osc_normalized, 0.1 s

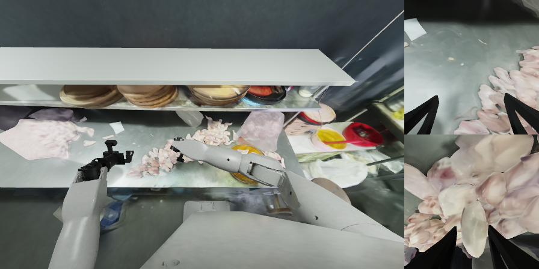R 497 153 88, 34 -17 -93, 34 94 -5, 42. L 420 523 182, 71 1 -71, 1 -100 -1, 89. Base. Head 0 58. Camera 161 62 822, 52 0 -85, 1 -100 1

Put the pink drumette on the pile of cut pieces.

[-0.009, -0.003, 0.012, -0.005, 0.004, -0.001, 0.04, 0.000, 0.000, 0.000, 0.000, 0.000, 0.000, -0.98, 0.000, 0.000, 0.000, 0.000, 0.000]
